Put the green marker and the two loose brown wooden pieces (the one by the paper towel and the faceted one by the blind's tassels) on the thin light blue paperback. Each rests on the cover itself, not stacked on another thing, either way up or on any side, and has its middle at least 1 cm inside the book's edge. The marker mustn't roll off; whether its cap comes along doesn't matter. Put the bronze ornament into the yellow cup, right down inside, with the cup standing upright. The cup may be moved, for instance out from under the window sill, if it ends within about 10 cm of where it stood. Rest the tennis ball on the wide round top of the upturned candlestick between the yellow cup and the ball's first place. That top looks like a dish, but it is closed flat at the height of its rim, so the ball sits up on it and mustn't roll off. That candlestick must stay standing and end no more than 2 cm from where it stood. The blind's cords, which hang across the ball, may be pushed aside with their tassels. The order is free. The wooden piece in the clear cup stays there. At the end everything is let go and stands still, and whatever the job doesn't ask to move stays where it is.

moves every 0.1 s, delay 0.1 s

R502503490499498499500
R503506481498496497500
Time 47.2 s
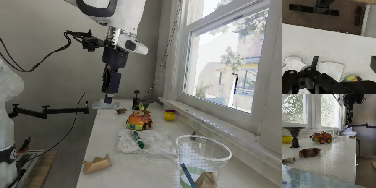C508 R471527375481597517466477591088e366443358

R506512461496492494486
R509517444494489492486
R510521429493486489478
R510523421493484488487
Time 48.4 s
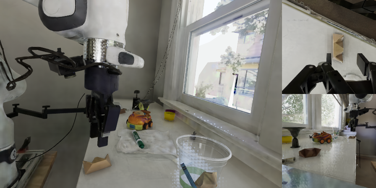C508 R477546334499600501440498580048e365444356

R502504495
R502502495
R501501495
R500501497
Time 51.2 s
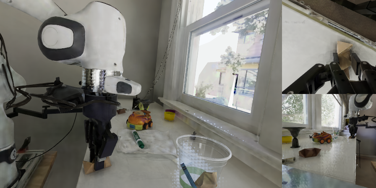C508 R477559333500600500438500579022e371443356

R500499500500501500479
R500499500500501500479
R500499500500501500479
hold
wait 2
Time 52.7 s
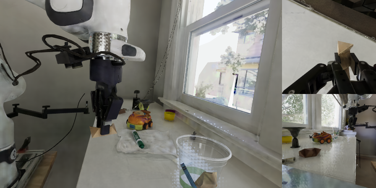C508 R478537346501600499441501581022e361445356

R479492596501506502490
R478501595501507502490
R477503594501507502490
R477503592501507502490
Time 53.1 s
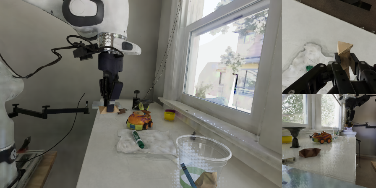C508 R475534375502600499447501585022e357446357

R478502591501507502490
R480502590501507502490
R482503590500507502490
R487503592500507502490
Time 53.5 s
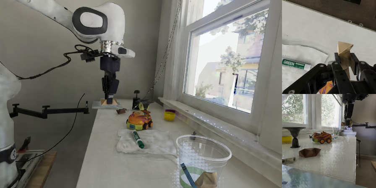C508 R468533402502600500452501588022e359445358

R491503594500507502490
R493504595500507503490
R494505596500507503490
R494505597501507503490
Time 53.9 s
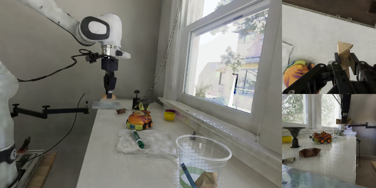C508 R464533429503600499458502591022e366443363

R494506599501507503490
R493506599501507504490
R493505600501507504490
R493505600500507504490
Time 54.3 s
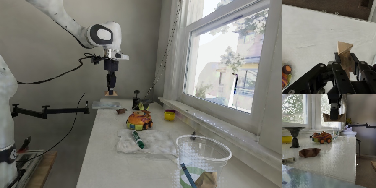C508 R461532456503600500464501593022e378442372

R494505600500507504490
R496506600499507503490
R496507596499507503490
R496507593498506503490
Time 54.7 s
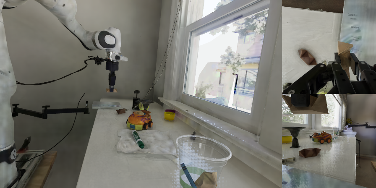C508 R457532485503600502471499596022e392443384

R496506580497505504490
R497505569497505504490
R499504552497504504490
R500503539497503504490
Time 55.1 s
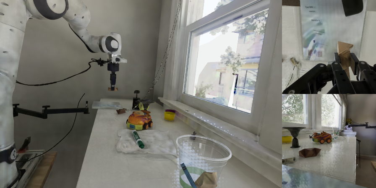C508 R455533506502600502476498597022e405449395

R501502523497501503490
R501502512497501502490
R501501504497500502490
R500501500497500502490
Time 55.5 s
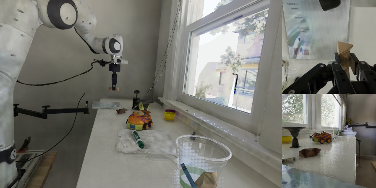C508 R456533512501600502478498597022e410452400

R499501499497499502490
R498502499497499501490
R498502500
R499502500
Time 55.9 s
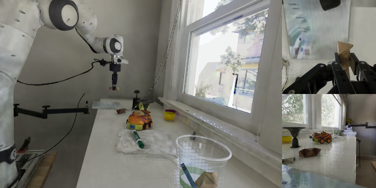C508 R456533512500600500477500597022e410453401

hold
hold
hold
hold
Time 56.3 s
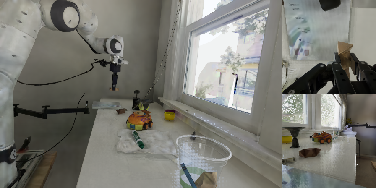C508 R456534512500600500477500597022e411454402

hold
R501511497
R502522495
R503539494
R504552493501501500490
R504553495
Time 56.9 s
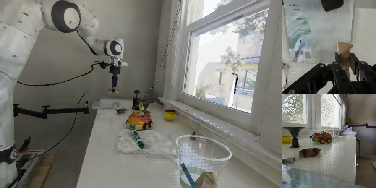C508 R456541511499600498477502597022e412455403

R504549496
R504537497502501498490
R503527498503501498490
R503515499503501498490
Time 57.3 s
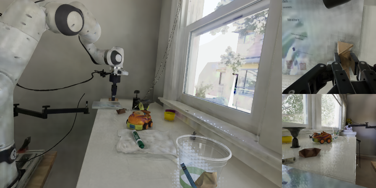C508 R456553510498600498477502597022e415456404

R503508499503501498490
R504504498502501498490
R504503498502500498490
R504503498502500498490
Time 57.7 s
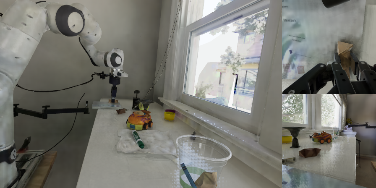C508 R456555511498600498477501597022e415456404

R503503498502500498490
R503503497
R501502497
R501501496
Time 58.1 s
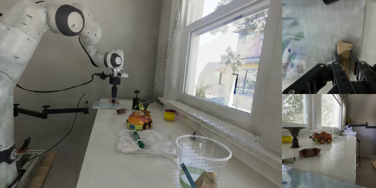C508 R457555511499600500478500598022e415456404

R500501496
R500501496
R500501497
R499501497
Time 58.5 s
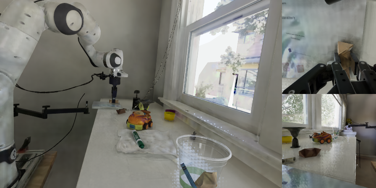C508 R457555511500600500478500598022e414456403

R499501498
R499501499
R498501499
R498501499
R498501499
R498501499
R498501499
R498501499
R498501499
R498501499500500501514
R498501499500500501514
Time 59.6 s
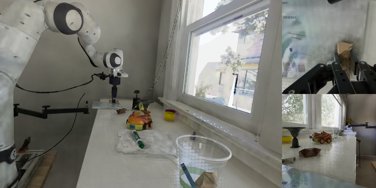C508 R457555510500600500477500597022e414455403

R498501499500501501514
R500498502500501500506
R499497505
R499497505
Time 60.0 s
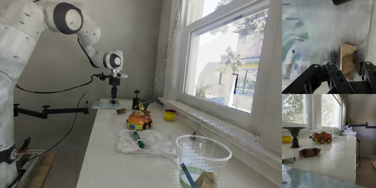C508 R457556509500600499477501597036e414455403

R499497505
R499497504
R500497504
R501497504
R503497503
R503487503
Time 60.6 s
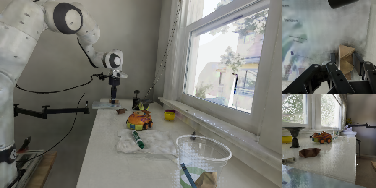C508 R456556510500600499477501597036e413455403

R502478502
R503462495
R504449488
R511452467500488500500
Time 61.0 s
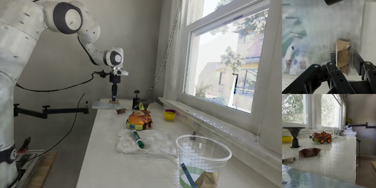C508 R457549510500600500479500598036e412454401

R519461447500476500500
R526477428500467500507
R529491415499463500507
R528500408499461499508
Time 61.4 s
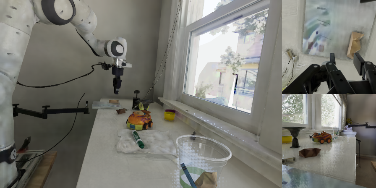C508 R465538497499600501455499589043e407449394

R526503407499460499500
R522505417500459498505
R519506427501459497500
R515512441502471497500
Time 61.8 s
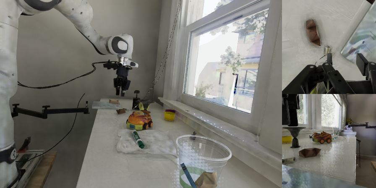C508 R473538473497600498424499565048e401445385

R512518451502482497500
R507521467502491497500
R504523479502494497500
R501517489502496497500
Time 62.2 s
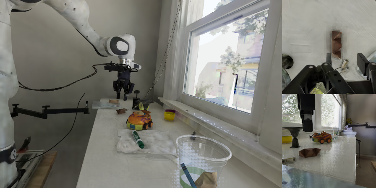C508 R476543462497600499416499555048e397443382

R501510493502497497500
R502505494501498498500
R502502495501498498500
R502501495501498498500
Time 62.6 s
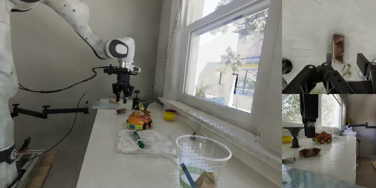C508 R476545462498600499416499554048e396443381

R502501495501498498500
R501501496
R500500497
hold
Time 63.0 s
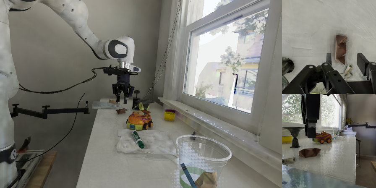C508 R476546460499600500415500553048e396443381

hold
R500500502
R500501502
R500501502
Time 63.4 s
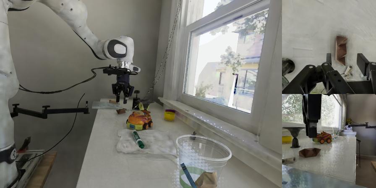C508 R476545460500600500415500553048e395443380

hold
hold
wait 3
R500511502500501500500
R500521503500502500500
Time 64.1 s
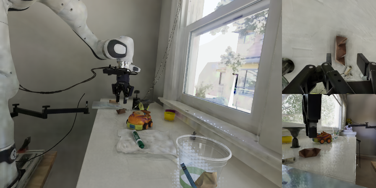C508 R476546460500600500415500552048e395443381

R500531503
R500536502
R500533501
R501527501
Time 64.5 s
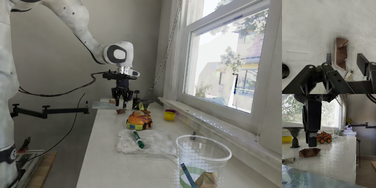C508 R475554461499600501415499553048e397443382

R502516500
R502508500
R502503500499502498500
R502502499499502498500
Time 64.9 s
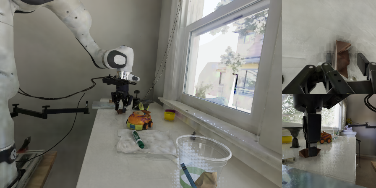C508 R475558461498600501415498553048e400444383

R502502499498502498500
R501502498
hold
hold
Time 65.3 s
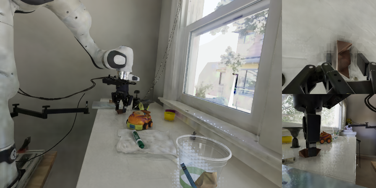C508 R476558461500600500416500555048e400444383

hold
hold
hold
hold
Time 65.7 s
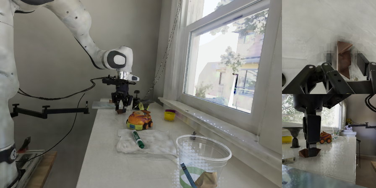C508 R475558461500600499416500554048e400444383

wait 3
R501499500500500500460
R501499500500500500460
R501499500500500500460
R501499500500500500465
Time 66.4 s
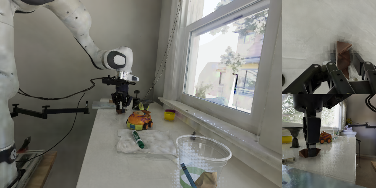C508 R475558461500600499416500555027e400444383

R501499500500500500474
R501499501500500500479
R501499501500500500479
R501499501500500500479
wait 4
R500490500
R500480500
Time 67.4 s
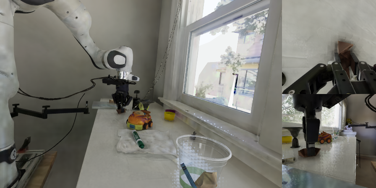C508 R476558461500600500416500555022e399444383

R495461507
R488446512
R480448521500515502490
R474457528500531502490
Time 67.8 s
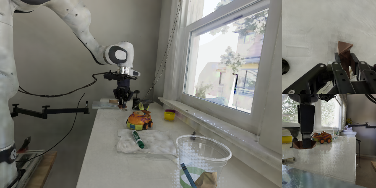C508 R477547465502600500418501557022e398444383

R468474537500543502490
R464488544500549503490
R466499543500549504490
R472507539500547504490
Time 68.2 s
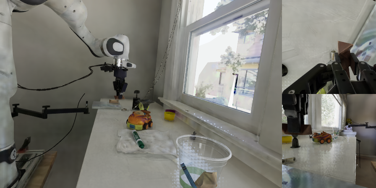C508 R468541478503600501451500587022e397444384

R479519531499533504490
R484529526499519503490
R491532518499508502490
R495531512500504501490
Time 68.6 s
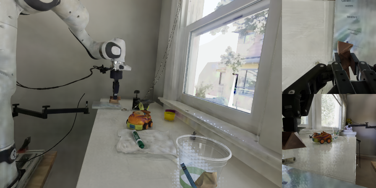C508 R462547486501600500476500597022e401445388

R498526507
R498520503
R497513501
R496507499
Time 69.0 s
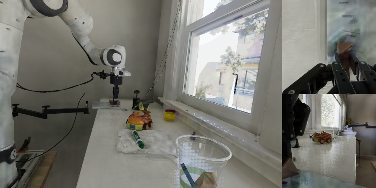C508 R463554488500600500478500598022e405447391

R496503498
R496501498
R496501498
R496501498
R496501498
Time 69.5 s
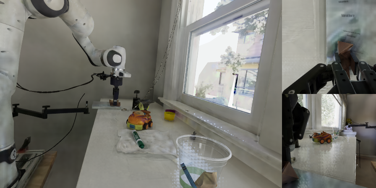C508 R463555488500600500478500598022e405447391

R497500497
R498499497
R500498497
R500498497
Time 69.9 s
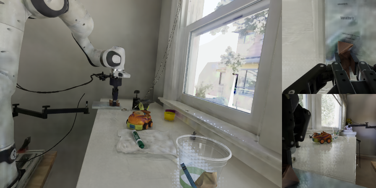C508 R462555488500600500478500598022e405447391

R500498497
R500498498
hold
hold
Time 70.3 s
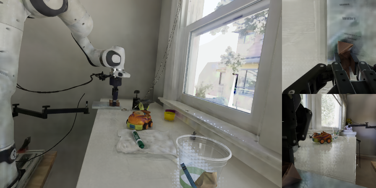C508 R462555487500600500478500598022e404447391

hold
hold
hold
R500500501500500501514
R500500501500500501514
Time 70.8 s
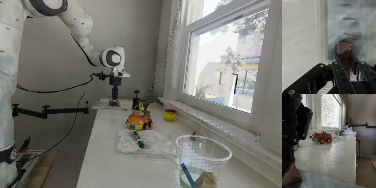C508 R462554487500600500478500598022e404447390

R500500501500500501514
R500500501500499501506
hold
hold
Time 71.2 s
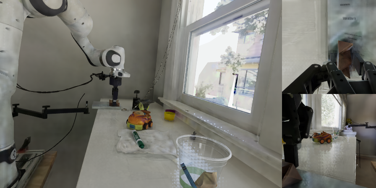C508 R462554487500600500478500598036e404447390

hold
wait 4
R500490501
R500479501
R501459496
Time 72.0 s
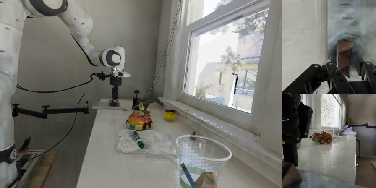C508 R462553488500600501477499597036e404446390

R501442490
R508443468499509500500
R514452447499518500500
R520471426499527500500
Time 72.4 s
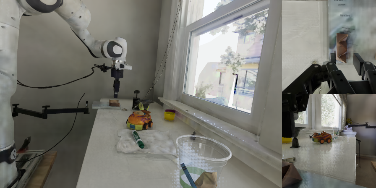C508 R465538484499600501482499598036e399445386

R523486414499534499500
R521497407498536499500
R519501406498537499500
R517501407499536499500
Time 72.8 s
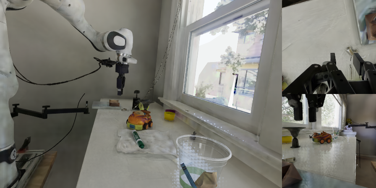C508 R475535460499600500513500599036e391442379

R517501408500536499500
R518500410500536499500
R518500411500537498500
R519501413500537498500
